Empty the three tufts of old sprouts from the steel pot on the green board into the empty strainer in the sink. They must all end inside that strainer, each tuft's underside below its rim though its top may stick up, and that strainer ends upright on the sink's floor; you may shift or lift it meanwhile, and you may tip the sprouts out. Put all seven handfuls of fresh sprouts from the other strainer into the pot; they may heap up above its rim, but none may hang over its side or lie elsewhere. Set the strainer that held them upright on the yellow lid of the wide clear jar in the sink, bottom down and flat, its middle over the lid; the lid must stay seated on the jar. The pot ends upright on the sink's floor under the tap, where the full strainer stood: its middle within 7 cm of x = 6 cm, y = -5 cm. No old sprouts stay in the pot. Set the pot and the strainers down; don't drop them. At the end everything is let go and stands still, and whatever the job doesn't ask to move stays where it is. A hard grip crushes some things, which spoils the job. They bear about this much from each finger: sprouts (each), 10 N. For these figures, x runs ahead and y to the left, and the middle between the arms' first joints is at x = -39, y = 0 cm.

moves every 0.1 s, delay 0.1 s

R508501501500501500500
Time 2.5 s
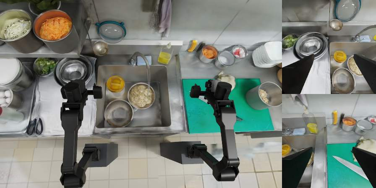C572 R595702331500564577600502499087 L437699328497562579600502503087

R515501501500503500500
R528502502500506500500
R536503503500507500500
R550504504499509500491
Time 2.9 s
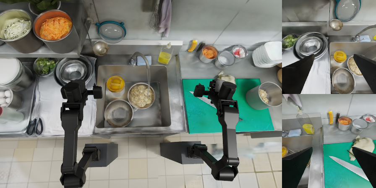C572 R603702331504565576600502492087 L437699328497562579600502503086

R557504504499511500491
R563504504499512500500
R563504504500513500500
R564504504500512500490
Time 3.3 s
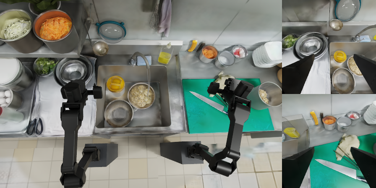C572 R627705333516566574597502477078 L437699328497562579600502503086

R563504505500512500492
R564504504499513500495
R563504505499513499500
R564503505500512499494
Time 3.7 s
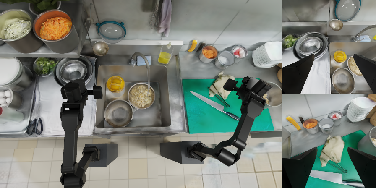C572 R652707335528567569592502460064 L437699328497562579600502503086

R565503504500512500500
R564503504500513500493
R564503505500513500500
R557509506500511500495
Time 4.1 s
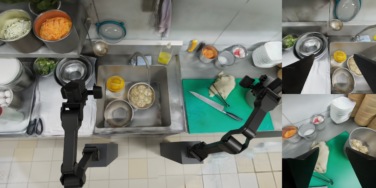C572 R678709336540567562583501445055 L437699328497562579600502503086

R553516505499510500500
R537524507500507500500
R525528508500504499500
R513524506
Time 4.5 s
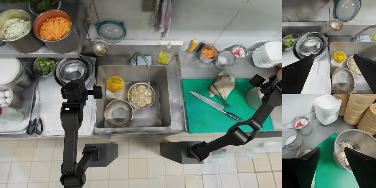C572 R697717339548568556576501435052 L437699328497562579600502503086

R507518504
R502507502
R501503501
hold
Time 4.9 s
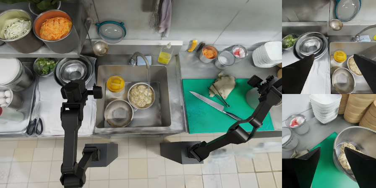C572 R699724340548568556575501434052 L437699328497562579600502503086

hold
R502505500
R505511501
R508519503
R510523504501501500500
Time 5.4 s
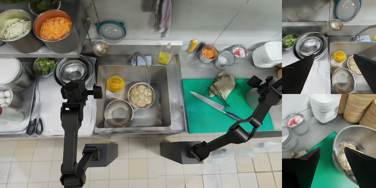C572 R700727340549567556575500434052 L437699328497562579600502503086

R511522507
R511520509
R510515510
R509510509
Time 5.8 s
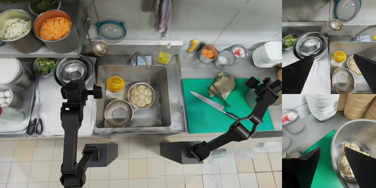C572 R705736343549567555575500433052 L437699328497562579600502503086

R507507508
R505505506
R503504503500500500460
R501503501500501501460
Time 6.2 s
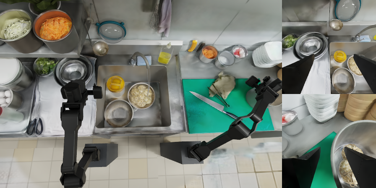C572 R707737346550566556575500434044 L437699328497562579600502503086

R499503500499500501464
R499504500499500501485
R499504501499500501491
R499503501500500500491
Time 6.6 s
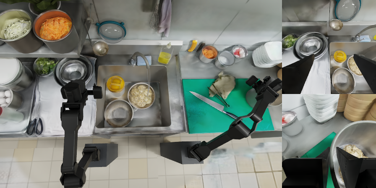C572 R708737346550566556574501433010 L437699328497562579600502503086

R499503500500500500491
R498503500
R500502500
R500502500
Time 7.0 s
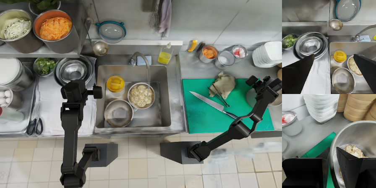C572 R708737346550566556574500433010 L437699328497562579600502503086

R500502500
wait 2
R500502500
hold
R500502500
R500502500
R500503500
R500495499
R499487499
R496472499
R492459499500499500491
R487458497
